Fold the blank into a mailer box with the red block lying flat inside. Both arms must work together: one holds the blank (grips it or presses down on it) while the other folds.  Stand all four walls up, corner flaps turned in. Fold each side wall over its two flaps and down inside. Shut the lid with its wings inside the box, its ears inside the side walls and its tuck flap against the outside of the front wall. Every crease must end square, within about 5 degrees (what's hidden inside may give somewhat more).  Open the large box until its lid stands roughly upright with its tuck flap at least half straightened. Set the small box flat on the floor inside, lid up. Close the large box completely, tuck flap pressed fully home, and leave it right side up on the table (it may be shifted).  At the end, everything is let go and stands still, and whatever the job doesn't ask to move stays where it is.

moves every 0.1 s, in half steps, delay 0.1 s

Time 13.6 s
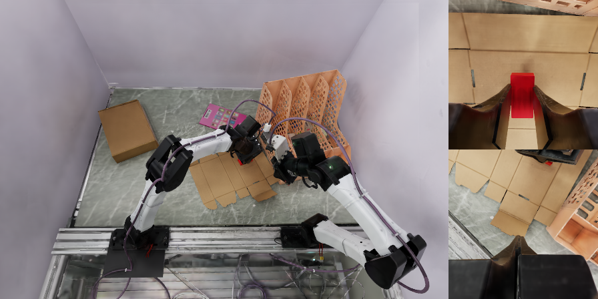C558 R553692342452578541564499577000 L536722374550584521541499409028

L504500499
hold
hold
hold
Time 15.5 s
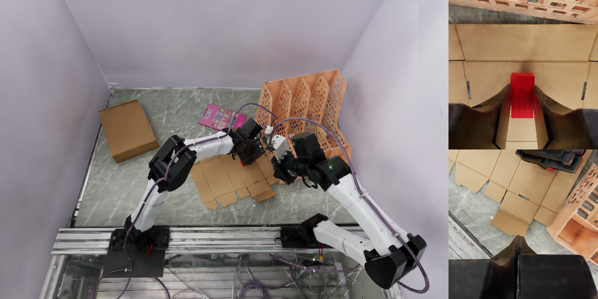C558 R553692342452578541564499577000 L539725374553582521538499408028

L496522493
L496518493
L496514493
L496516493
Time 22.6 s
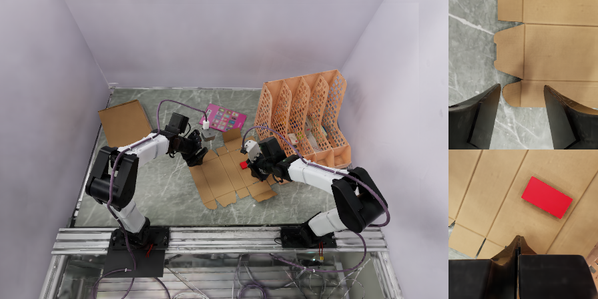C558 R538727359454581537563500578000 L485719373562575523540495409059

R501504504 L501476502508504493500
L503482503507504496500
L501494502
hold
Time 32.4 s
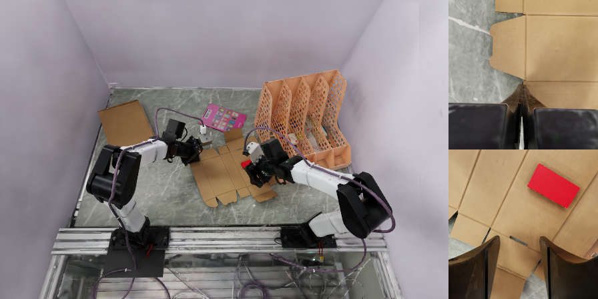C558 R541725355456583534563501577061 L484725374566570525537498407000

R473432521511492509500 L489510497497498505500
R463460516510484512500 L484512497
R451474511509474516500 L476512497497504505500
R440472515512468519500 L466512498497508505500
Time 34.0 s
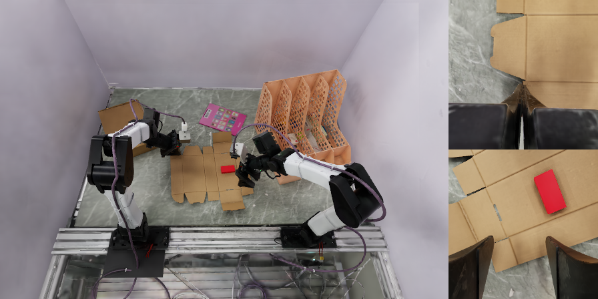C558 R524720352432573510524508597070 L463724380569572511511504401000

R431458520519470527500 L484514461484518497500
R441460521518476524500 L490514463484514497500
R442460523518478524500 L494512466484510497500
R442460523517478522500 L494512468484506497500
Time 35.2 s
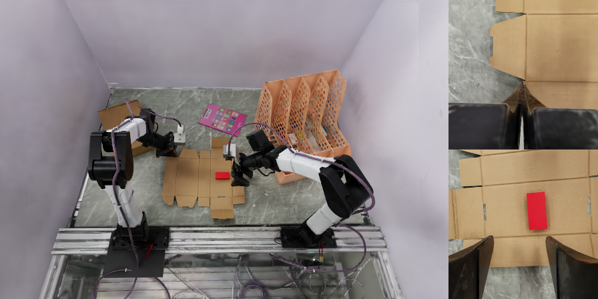C558 R516719352425566499504506600070 L460725378569572502501502400000

R466470519513492515500 L501502485493500498500
R477478514509494510500 L501502491
R488490508504498505500 L501502496
R497496503
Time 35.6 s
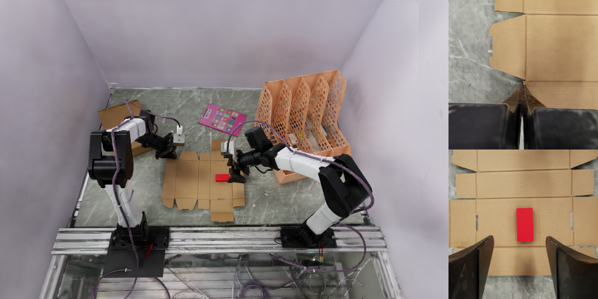C558 R511715354421561499500501600070 L460726376570571499501498400000

hold
hold
R504502499
R504502499
R502502499
hold
R504502499
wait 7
R496518501
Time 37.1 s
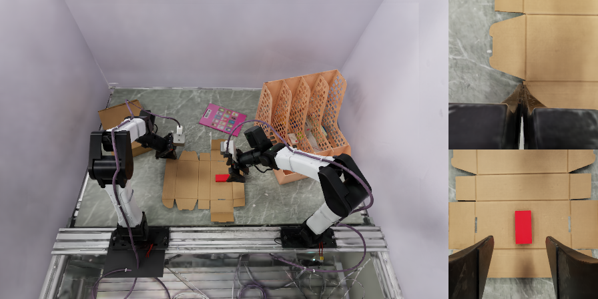C558 R511715354420560499499501600070 L460726376570571499501498400000

R492534502
R489548504
R486552502502498499500
R489548499
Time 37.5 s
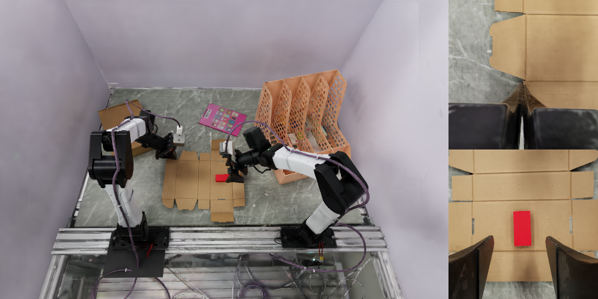C558 R510717355420561499500502600070 L460726376570571499501498400000

R492534501
R494530500
R496528499
R497532497
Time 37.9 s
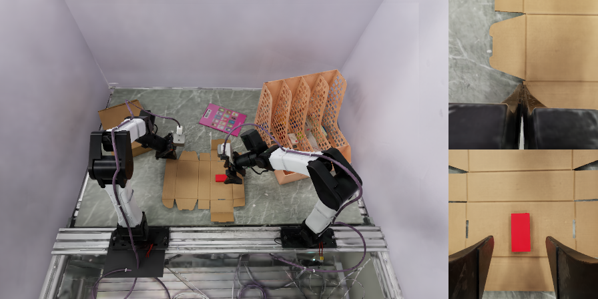C558 R509721355420561498499502600070 L460726376570571499501498400000

R497536497
R497536497
R497532497
R501526496
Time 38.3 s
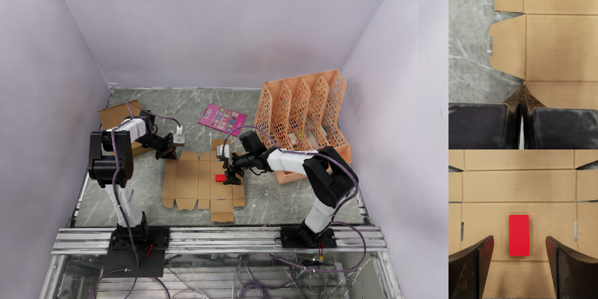C558 R508724356420560498498501600070 L460726376570571499501498400000

R501520496
R503518495
R504518492
R504518492
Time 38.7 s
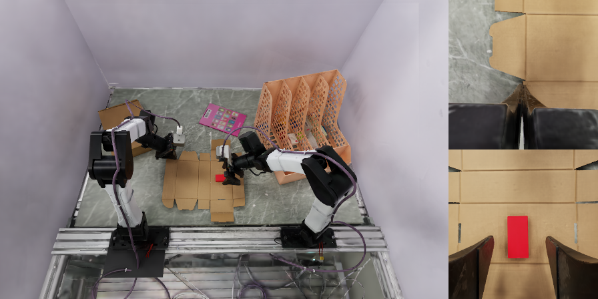C558 R507725356420560498499501600070 L460726376570571499501498400000

R504518492
R503516495
R501510497
hold
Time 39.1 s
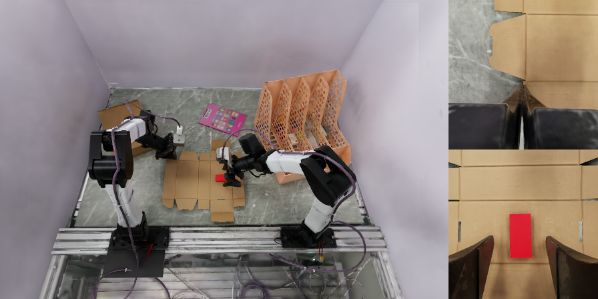C558 R508727355421561498499501600070 L460726376570571499501498400000

hold
hold
hold
R500502500
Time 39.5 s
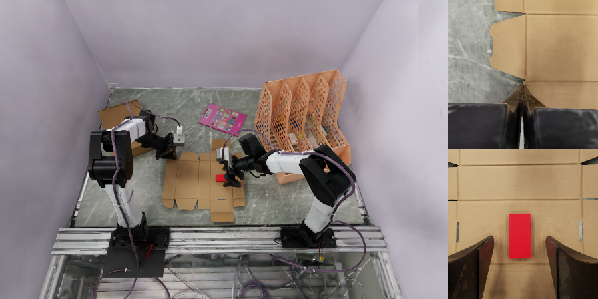C558 R508727355421561499499500600070 L460726376570571499501498400000

R499506498
R499510498
R501512497
R502512499
R500510500
R499508503
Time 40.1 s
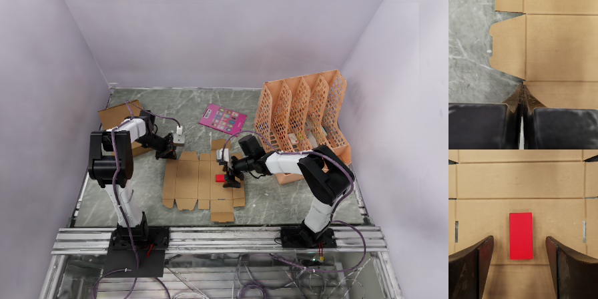C558 R508729355421561499499501600070 L460726376570571499501498400000

R501508502
R500508500
R502510499
R504512499
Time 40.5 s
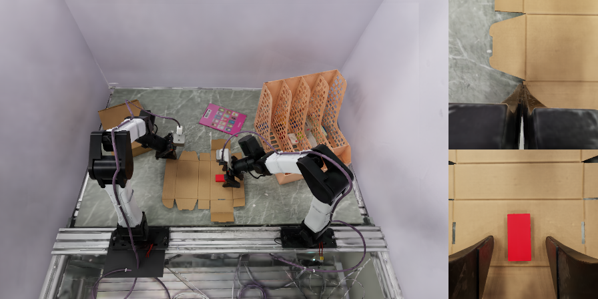C558 R507729355420560499499500600070 L460726376570571499501498400000

R503514497
R505516496
R505516494
R505518494
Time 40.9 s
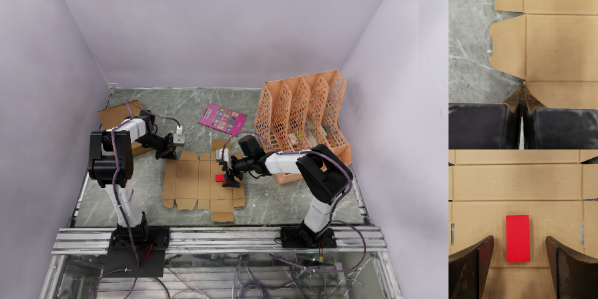C558 R507729356420560500499499600070 L460726376570571499501498400000

R506522494
R500500500500500500500
hold
hold
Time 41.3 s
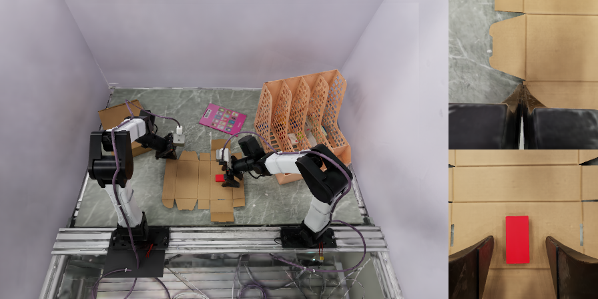C558 R507729356419559500499499600070 L460726376570571499501498400000

hold
R502504499
R502508499
R502508499 L502490499501500502500
R502508499 L502478499501500504500
R502508499 L504466499500500506500
R502508499 L504454499501500508500
R502508499 L506444500500498513500
R502508499 L507438502502498514500
R502508499 L507438502504500513500
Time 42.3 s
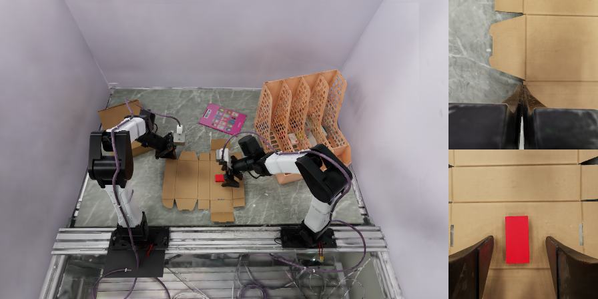C558 R507729356419559500499499600070 L460724375569572498502496400000

R504508499 L508442504504500511500
R504508499 L508448504503500510500
R504508499 L508452504503500510500
R504508499 L508454504505500509500
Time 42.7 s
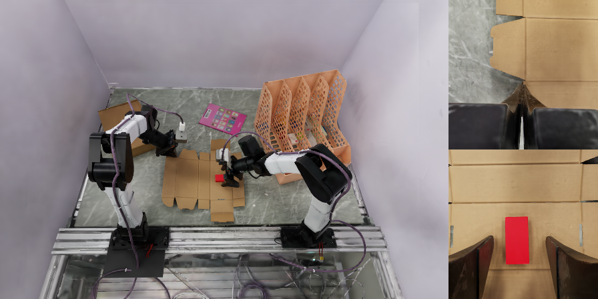C558 R506729356419558500499499600070 L461720375566575498502495400000

R504508499 L509452503506500506500
R504508499 L509450503506500506500
R504508499 L509452503506500505500
R504508499 L508458504506500505500
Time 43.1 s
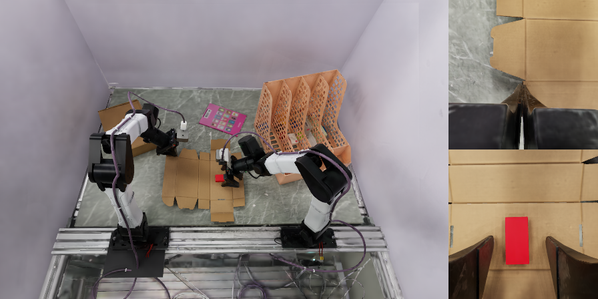C558 R506729356419558500499499600070 L461719375565576498502495400000

R506508498 L505462503505500503500
R506508498 L505464503507500502500
R506508498 L505464503508500504500
R506508498 L505464503507500502500
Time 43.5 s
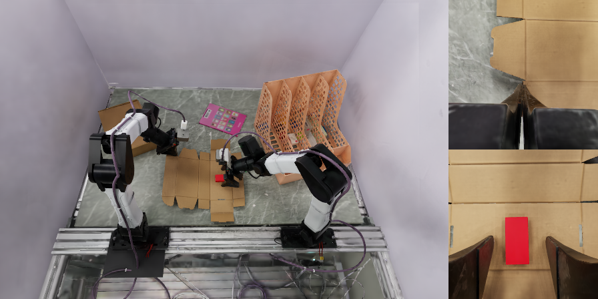C558 R506729356419558500499499600070 L461718375565576498502495400000

R506508498 L503468503505500503500
R506508498 L501480504
R506508498 L497494503
R508508498 L495502504
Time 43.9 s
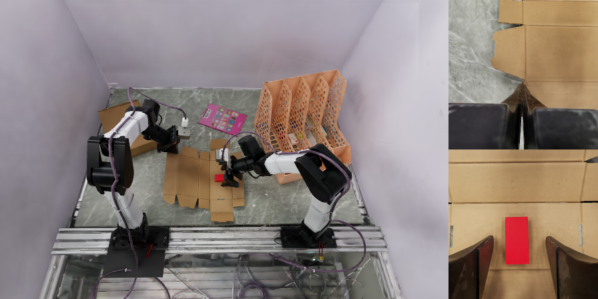C558 R506729356418558500499498600070 L463713375565576499502497400000

R508508498 L495504504
R505508496 L495504504
R505508496 L497502503
R505506496 L497502503
R505506496 L497502503
R505506496 L497502503
R505506496 L497502503
R505506496 L497502503
R505506496 L497502503
R505506496 L499502503
R505506496 L499502503
R505506496 L499502503
R505506496 L499502504
R505506496 L499502504
R505506496 L499502504
R505506496 L499502504503500501540
R505506496 L499502504503500501540
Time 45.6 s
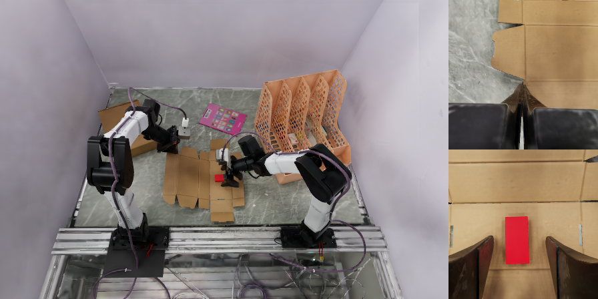C558 R506729356418558500499498600070 L462713375564577499502497400004

R505506496 L501500502502500499540
R505506496 L506498498499500496540
R505506496 L507498496498500494540
R505506496 L507498496498500494531
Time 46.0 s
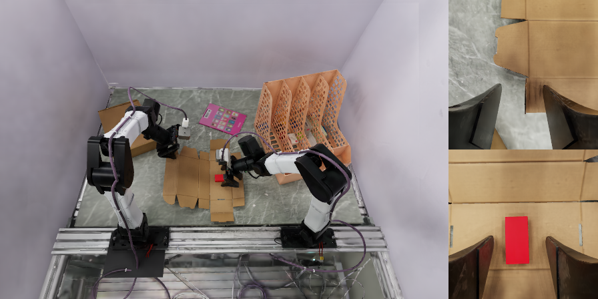C558 R506729356418558500499498600070 L462714376562578500502498400067

R505506496 L507498496498500494510
R505506496 L507498496498500494505
R505506496 L507498496
R505506496 L505498496
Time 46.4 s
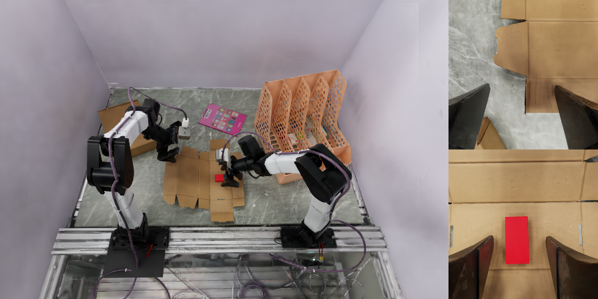C558 R506729356418558500499498600070 L462714376563578500502498400087

R505506496 L505500496
R505506496 L503502497
R505506496
R505506496 L515502501487496506500
